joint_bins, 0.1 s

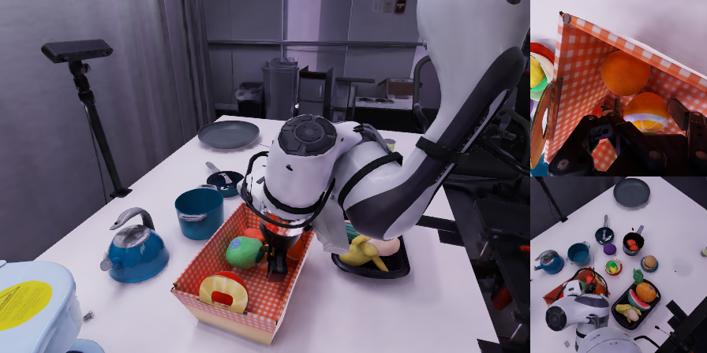R joints 19 42 -11 -111 -35 159 24, 634 61 32, 21 -29 -93, -29 90 -34, 66. Camera 505 507 494, 26 -83 -50, -95 -30 -1

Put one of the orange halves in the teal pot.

129 128 128 128 128 127 128 73
